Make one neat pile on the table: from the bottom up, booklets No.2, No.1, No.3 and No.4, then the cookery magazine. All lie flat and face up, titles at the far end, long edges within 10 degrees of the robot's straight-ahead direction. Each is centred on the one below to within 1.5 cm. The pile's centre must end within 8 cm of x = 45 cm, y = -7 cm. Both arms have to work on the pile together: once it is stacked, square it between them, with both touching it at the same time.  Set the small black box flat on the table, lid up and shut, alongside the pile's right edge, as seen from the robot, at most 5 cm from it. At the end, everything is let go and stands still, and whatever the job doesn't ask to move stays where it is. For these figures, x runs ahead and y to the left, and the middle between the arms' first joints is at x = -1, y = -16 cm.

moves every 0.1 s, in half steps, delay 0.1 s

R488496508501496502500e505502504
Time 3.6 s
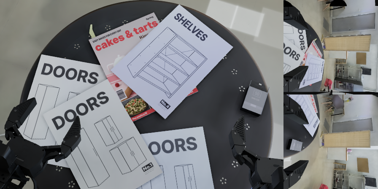C571 R573691310509527596599503490108e548681164 L455694316537527589592498462108e400667178

R454488528504488507500e515506520
R404476554508476512500e529512539
R354464570509464513500e544514559
R316456572508454516500e557514576
R290456559506444515500e567508591
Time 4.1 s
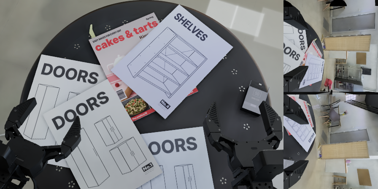C571 R550685321488523597599512510108e554682172 L455694316537527589592498462108e400667178

R279468535500440509500e574498601
R284488508495438503500e579486606
R302516478487438497500e583474608
R340550456481442489500e584460603
R385576442477450482500e582450595
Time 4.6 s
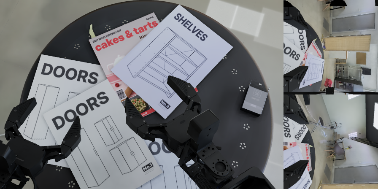C571 R497683322439525575579522557108e573680196 L455694316537527589592498462108e400667178

R435596434473458478500e577440584
R479606437471466474500e570436570
R519606445470476473500e561436558
R542594454474486475500e552440545
R554578465477492478500e543446532
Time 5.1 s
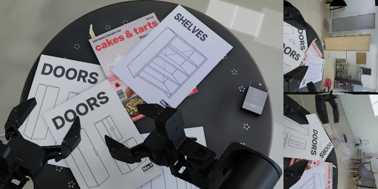C571 R487707306427553544563527573108e590666214 L455694316537527589592498462108e400667178

R549558477483496484500e531460520
R536532491490498489500e517476511
R516514496495500496500e509490504
R504502500
hold
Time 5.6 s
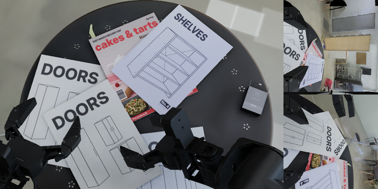C571 R494717302432564535564528572108e596659218 L455694316537527589592498462108e400667178

hold
hold
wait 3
R500502500500500500460 L502508490495496498460
R500502500500500500460 L503516483489490497460
R500504500500500500460 L508528467480484492460e490482485
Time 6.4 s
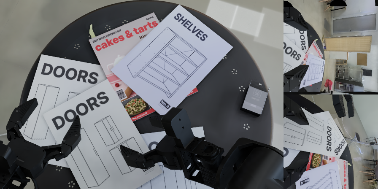C571 R495717302432564536564529571097e596659218 L455695315535529589593497464096e401667177

R500506500500500500471 L509536457472478490472e486478485
R499508498500500500488 L516544444468478490488
R498508496500500500495 L517544442467474488495
R498508496 L517546442466472486500e528492476
R499508498 L517546442464472487500e520496485
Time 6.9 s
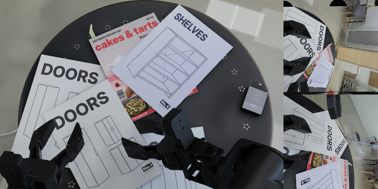C571 R495719302432564536564528571061e596659218 L456706303519549585598482489061e405663171

R499508498 L517548442465474489500
R497508499 L517546442466472486500
R497508499 L516546443466470486500e540502486
R495506498 L514546444466470486500e519508502
R495504498 L515536459475480490500
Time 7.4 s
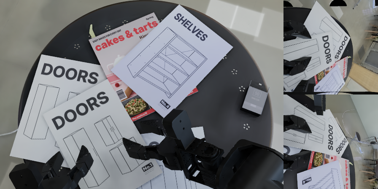C571 R496720302432564536564528571061e596659217 L459719288505573568593473523060e414663167

R495504498 L511526469481486494500
R496512497 L506522486491492496500e484510513
R495522498 L503524496e465510520
R495524496 L502524499
R494518496 L502518499
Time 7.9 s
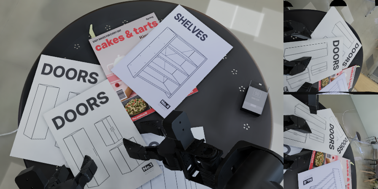C571 R496723303432564536564528571061e595660217 L461725283502580560590472534060e413665169

R495510498 L502508499e475506517
R495502498 L499506498e476506515
R495500498 L501506497
R495500498 L501506497
R495500498 L501506497
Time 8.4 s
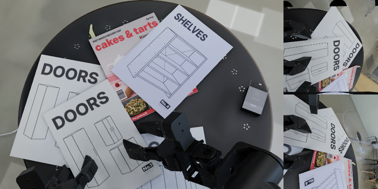C571 R496725302432564536564528571061e594661217 L461726283502580561590471534060e410665171

R495500498 L500506496
L500506496
L500506496
L500506496
L500506496
R493500495 L506504499
R485500492 L513504503
R481498489 L516502505e478520532
R483498489 L516500505e466522540
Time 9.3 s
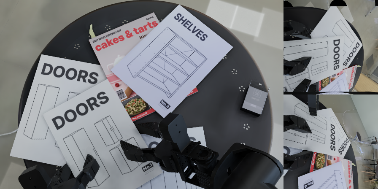C571 R494725302432564536564528571061e594661217 L462726284502580560589472535060e410667172

R485492488 L517494507
R481482485 L519488506
R479454486 L516456505e472512532
R479432486497496504500 L516424505e462512540
R483450489500496504500 L517436511504504495500
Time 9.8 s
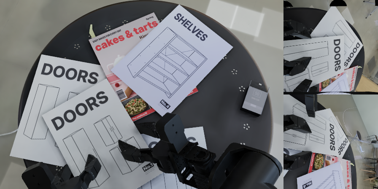C571 R493720302434565537566527570062e594661218 L462723284499581558590475536061e404670179

R485480488500494504500 L516470510504504494500
R484496481497494504500 L513488507503502496500
R483498480497496504500 L511488508
R483498480497496504500 L512488505504500495500
R483498480497496504500 L512490505504502494500
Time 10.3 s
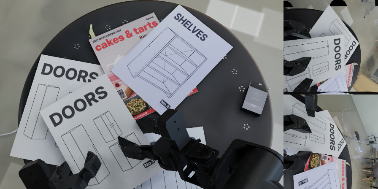C571 R493716303434564538566526571062e595659218 L463718284500581559590475535062e402671182

R483498480495496503500 L513490503502502495500
R481498481495496503500 L511490503
R479496481497494504500 L512488505
R480494483498494505500 L512488505
R480496483497496504500 L512488505
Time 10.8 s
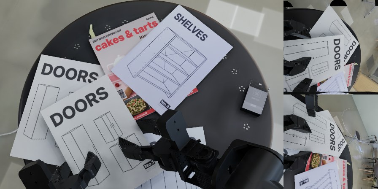C571 R494716302434565538566526571062e595659218 L463719284500581559590475535062e401671181

R482498482497496504500 L512488505
R482498482497496504500 L512490505
R474494484497500504500 L501486515502508495500
R469490487496506505500 L491480522502512495500
R454488490496512506500 L470478538505518497500
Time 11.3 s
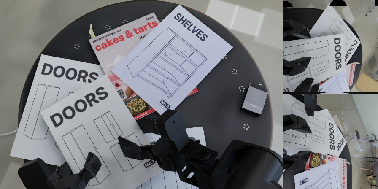C571 R493716303435565540568526569062e594660218 L463719285503582558591474532062e398670183

R447492493496516506500 L465484545505524497500e416476555
R435494491496522509500 L449486553504528500500e400462567
R429492494497524508500 L445486560504532500500
R424494492496524509500 L443488563504534500500
R421492495496526509500 L444488562504534500500
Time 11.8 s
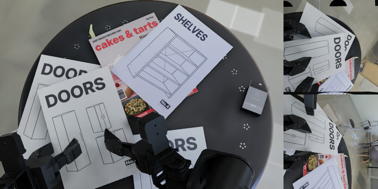C571 R485716307446564554582526551062e584669217 L451718295518581555596473510062e378661197

R419494495496526509500 L446488561504534500500
R419494495498524510500 L449490558504534498500
R417498496498524510500 L451494557502534499500
R417502496496524509500 L454498555502534499500
R423518495496520506500 L464514548501528497500
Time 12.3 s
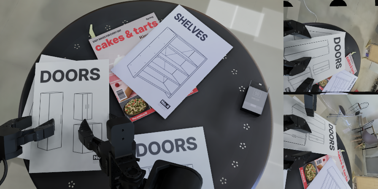C571 R472715310461562568592529527062e566679216 L436718310533581549594473480062e364647212

R430532495498516505500 L473528539501524497500
R448536491498510505500e456506502 L487530522498518496500
R463530490498506505500e477500507 L497526513498512496500
R478520493 L506516504500508496500
R487512493 L508512498
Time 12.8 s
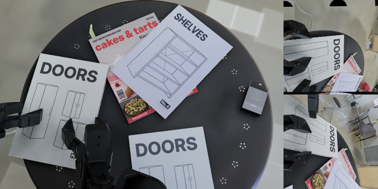C571 R463723311469562572594531513062e553682216 L428725318540581543590474466062e361643223

R491502496 L512504496
R491500496 L515498494
R491500496 L514496493
R491498496 L514496493
R491498496 L514496493
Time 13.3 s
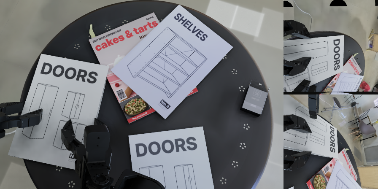C571 R462724311469562572594531514062e552682216 L428726319540581543590474465062e361643223

R491496496 L515496494
R491496496 L515496494
R491498496 L514496493
R505496502 L502496499
R519496506 L491494505
R522496520 L494494519508500498500
R518498531503498501500 L500496531519498497500
R515500542504496500500e516486532 L511498535526500493500
R517504547506498499500e516482537 L511500539529498494500
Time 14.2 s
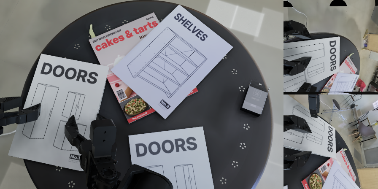C571 R464724314466560572593533516061e555681217 L427725323542575550589475463060e362644222

R520502553508498498500 L512500541530498493500
R517504547506496499500 L515500542530498493500
R517502541 L511502535525498496500
R516500537504500498500 L512500528521498496500
R506506521 L508504516512500496500
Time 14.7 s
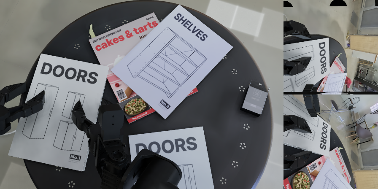C571 R467724325464557574592532520061e557678224 L428726334543559568589482459060e366653218

R503512510 L506512504
R501510502e507494510 L503508501
R502506499e509494509 L501508497
R506508499 L500508496
R509506500 L501508493
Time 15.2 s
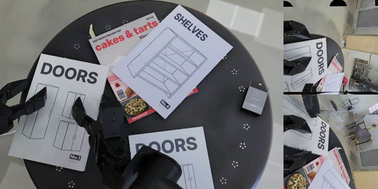C571 R467725327463556575592533521061e557677226 L429726336545555571589482458060e368656218

R509508500 L501508493
R508508498 L501508493
R506506499 L501508493
R506506499 L501508493
R497504499 L507506492
R489504501 L516504492
R483502502 L521502489
R479500499 L522500491
R483496497500496500500 L520496487497498499500
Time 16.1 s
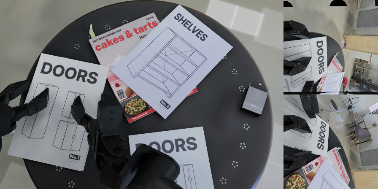C571 R467725328465556575593532520061e556676227 L431726335544556571589483459060e368656218

R481494494500492500500e506488517 L525490483499496498500
R492494488500484500500e531482520 L533490467499488498500
R502494486500478500500 L539490458500482496500
R512496485500472500500 L551490447502478495500
R515496481501466497500 L556490442502472495500
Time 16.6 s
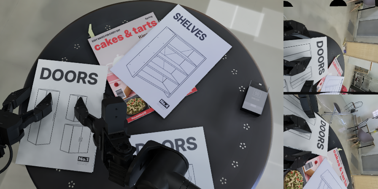C571 R468725327458557571591530529061e562673230 L433726330531557576595484473061e371658211

R508496480501464497500 L553490437499470494500
R495496478501464497500 L542488433499468494500
R490496476501462497500 L539488435501466493500
R489496474501462497500 L541490439501464493500
R489494479501466497500 L543490449501470493500
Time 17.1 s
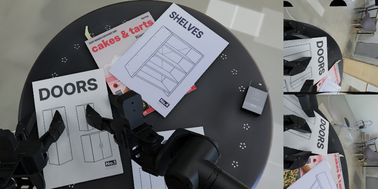C571 R473725324441559556579527555062e574666233 L438726315504557582599485505061e382665195

R488494481499470498500 L542490458502476495500
R474492484500490500500 L518490486502496495500
R461490491501508502500 L497488511501514493500
R442488483499512507500 L470490524504520498500e456472511
R439488482499514507500 L466490526504520500500e457470513
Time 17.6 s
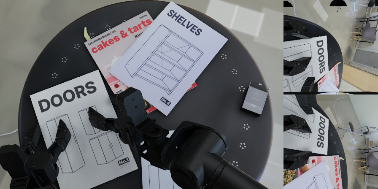C571 R473726324440561552576523560062e575663236 L440726309500557582598482513061e388667189

R445490481498510505500 L470492520502516499500
R452492482498504505500 L478494514502512499500
R467494488 L490496507502506499500
R476496488500498504500 L497498504
R481496489 L503498501
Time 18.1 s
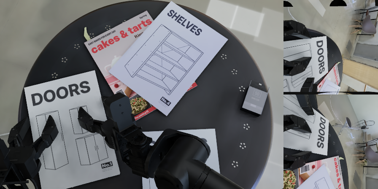C571 R468726323444560558581524553062e570667235 L433726313507556582598482503061e381662191

R481496489 L504496500
R481496489 L504498500
R481496489 L504498500
R481496489 L504498500
R481496489 L504498500
R481496489 L504498500
R481496489 L504498500
R476496488500494504500 L500498496
R469496487500492504500 L494498492500496500500
R471496488499492503500 L495498496
